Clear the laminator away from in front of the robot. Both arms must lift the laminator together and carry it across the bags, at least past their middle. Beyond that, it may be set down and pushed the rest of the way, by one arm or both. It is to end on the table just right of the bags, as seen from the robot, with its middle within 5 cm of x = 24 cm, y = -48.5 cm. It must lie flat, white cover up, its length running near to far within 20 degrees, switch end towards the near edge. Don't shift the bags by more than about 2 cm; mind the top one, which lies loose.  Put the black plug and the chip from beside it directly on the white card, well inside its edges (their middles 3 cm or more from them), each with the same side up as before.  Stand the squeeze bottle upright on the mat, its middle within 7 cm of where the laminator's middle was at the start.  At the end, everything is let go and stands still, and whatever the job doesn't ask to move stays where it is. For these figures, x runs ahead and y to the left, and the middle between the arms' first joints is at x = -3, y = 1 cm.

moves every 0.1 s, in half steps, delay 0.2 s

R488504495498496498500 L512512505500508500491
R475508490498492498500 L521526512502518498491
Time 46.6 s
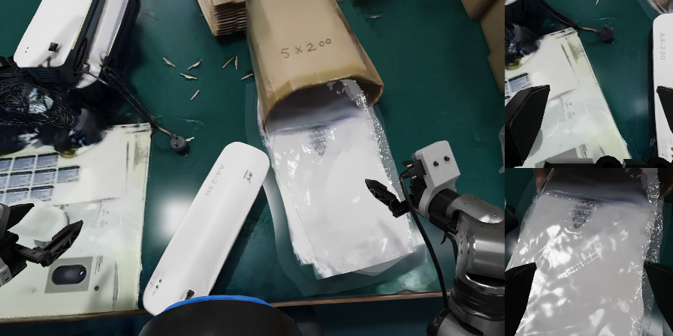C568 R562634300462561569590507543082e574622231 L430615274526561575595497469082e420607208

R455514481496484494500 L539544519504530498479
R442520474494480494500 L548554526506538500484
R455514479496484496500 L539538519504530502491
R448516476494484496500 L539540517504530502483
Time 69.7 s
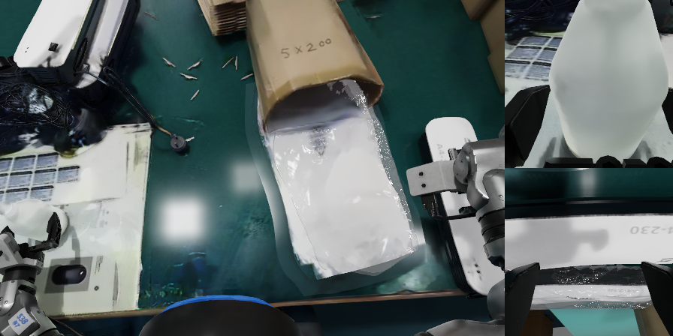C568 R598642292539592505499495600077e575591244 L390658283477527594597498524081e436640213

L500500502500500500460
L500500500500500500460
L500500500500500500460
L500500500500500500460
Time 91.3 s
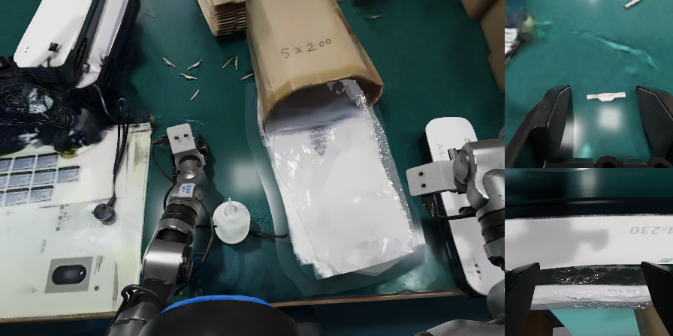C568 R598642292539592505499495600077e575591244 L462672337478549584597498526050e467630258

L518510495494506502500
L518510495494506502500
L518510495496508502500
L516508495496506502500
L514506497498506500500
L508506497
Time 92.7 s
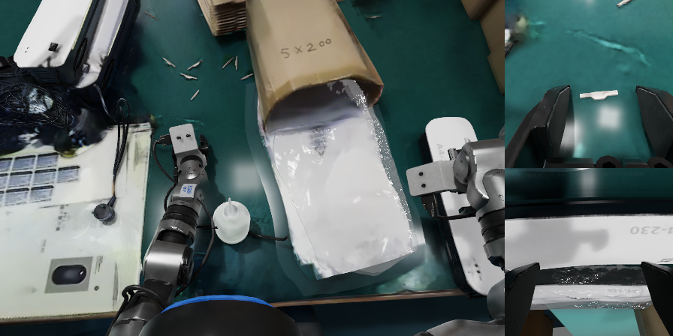C568 R598642292539592505499495600077e575591244 L463673337480549585597499523050e467630258

L498504496
L498504496
L498504498498500500472
L498506498498498500472
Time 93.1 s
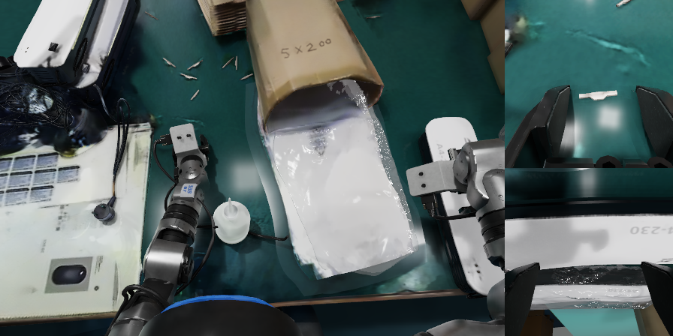C568 R598642292539592505499495600077e575591244 L464673337480549585597499523050e467630258

L500506498498500500483
L500504496498500500495
L500504496498500500495
L500504498498500500495
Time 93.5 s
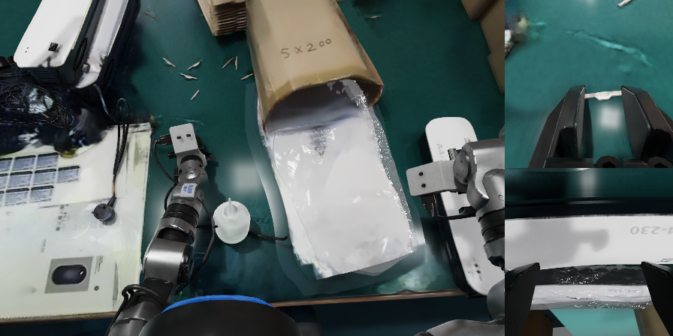C568 R598642292539592505499495600077e575591244 L463673337480549585597500523027e467629258

L498492496498498500505
L498482494
L499458490
L495438488
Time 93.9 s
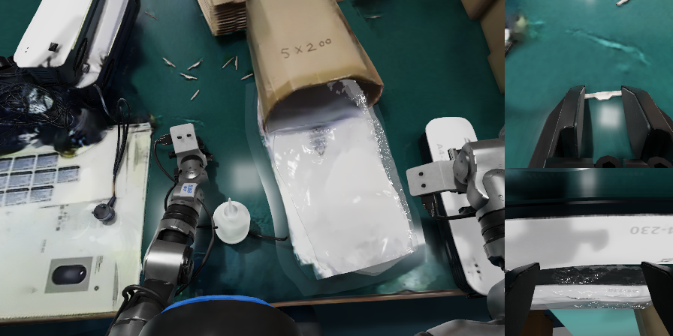C568 R598642292539592505499495600077e575591244 L464673336481551584597499523027e466632257

L492440495506498500500
L493444510512498501500
L493458516514498501500
L489468513512498501500
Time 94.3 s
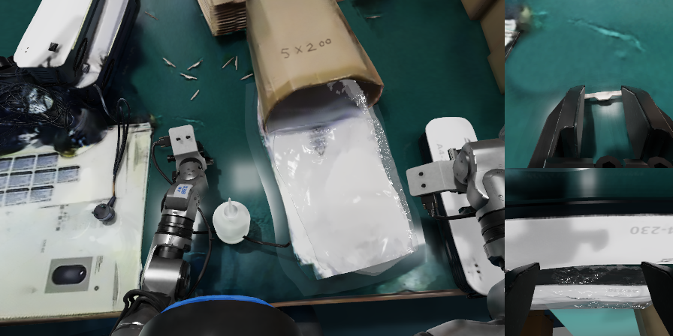C568 R598642292539592505499495600077e575591244 L465670332482556581598500522027e465636253

L489468515512496501500
L493476512508498501500
L495484508506498500500
L500490504
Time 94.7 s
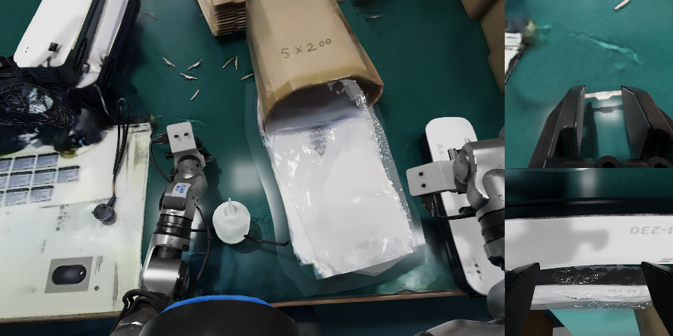C568 R598642292539592505499495600077e575591244 L464667333481553583597500522027e464636253

L498492504
hold
hold
hold
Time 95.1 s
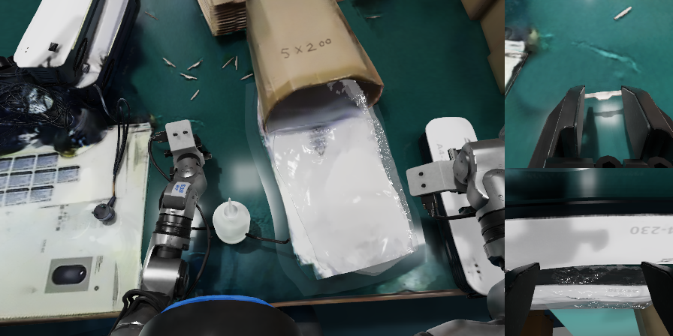C568 R598642292539592505499495600077e575591244 L464665334481551584597499523027e464637252

hold
L487500483500502500500
L475500464500504500500
L464498443500508500500
L462492437500510500500
L466488441502510498500
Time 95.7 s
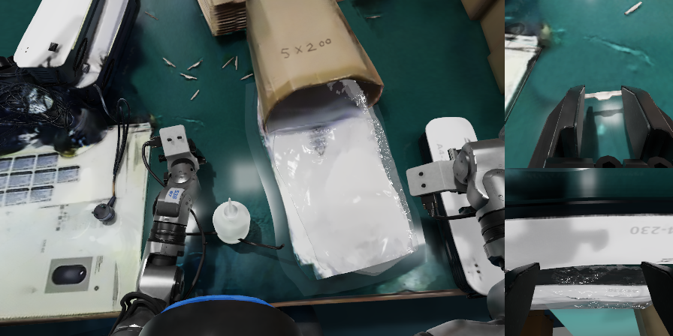C568 R598642292539592505499495600077e575591244 L460666330480551584597500522027e461639249

L468488440502512498500
L463492435500512496500
L459494431500512498500
L461494429500514496500
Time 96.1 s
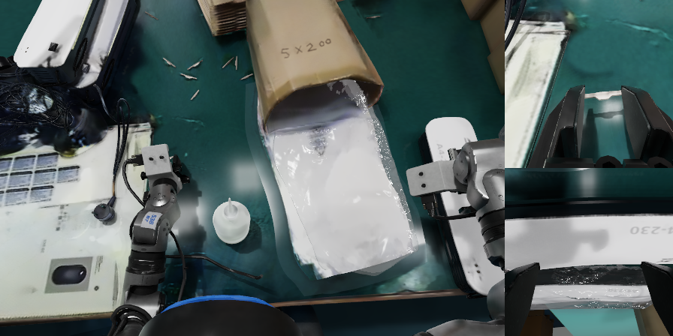C568 R598642292539592505499495600077e575591244 L452665318486551585599501515027e452645237

L463494427500514496500
L463494427502516496500
L465494425502518498500
L463494423502520498500
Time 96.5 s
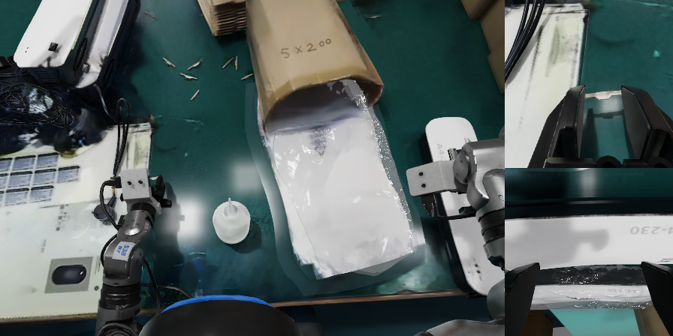C568 R598642292539592505499495600077e575591244 L446665305495552585600500506027e444645224

L465492423504520498500
L465492423504522498500
L465490423504522498500
L463490425504522500500
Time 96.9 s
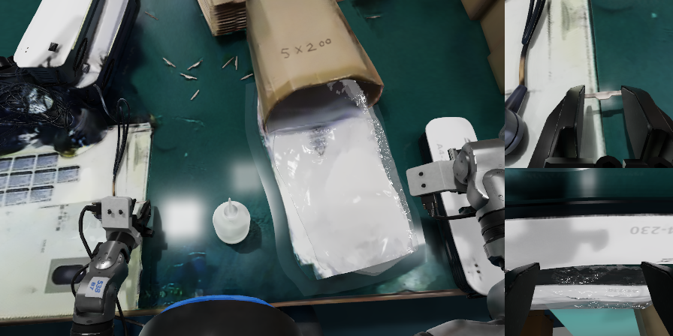C568 R598642292539592505499495600077e575591244 L441666291507552585600499492027e438641209

L457492427504520500500
L447494430504518500500
L441500432502516502500
L451500452502508504500
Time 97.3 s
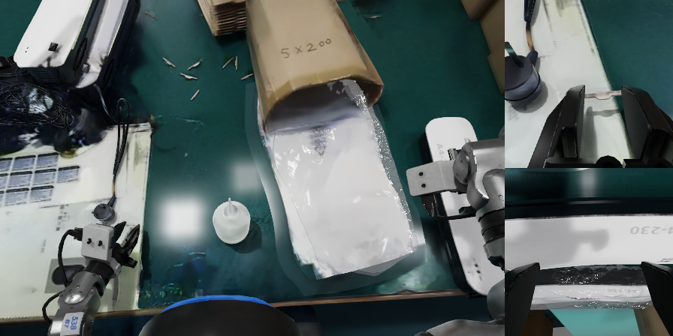C568 R598642292539592505499495600077e575591244 L437666278522550584597496477027e435635198

L450504466
L448508474
L444514474498496504500
L448512474496496504500
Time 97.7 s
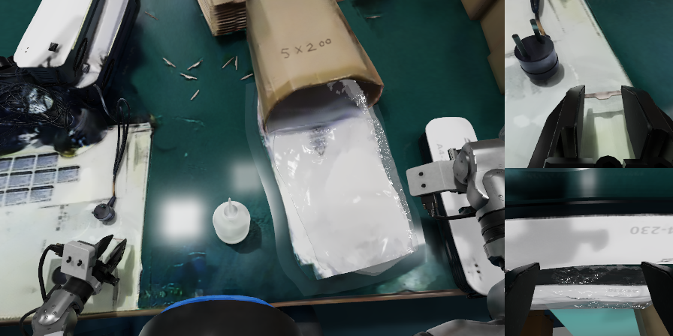C568 R598642292539592505499495600077e575591244 L431666273526548584596497472027e435632195

L457510479496496504500
L465512481498496504500
L473514484498496504500
L475518484498494504500
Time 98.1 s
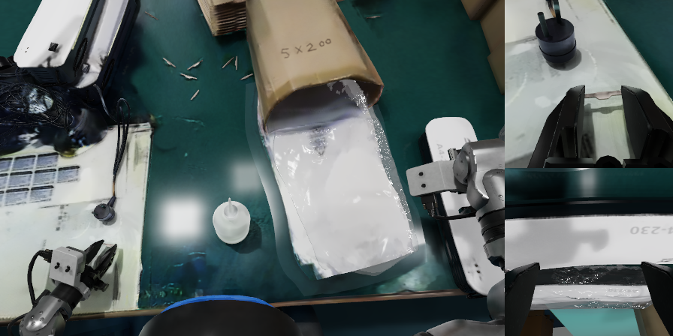C568 R598642292539592505499495600077e575591244 L427667271527548583596497471027e434632195

L479522484496496504500
L479524484496496502500
L479520482494496502500
L481514483494494502500
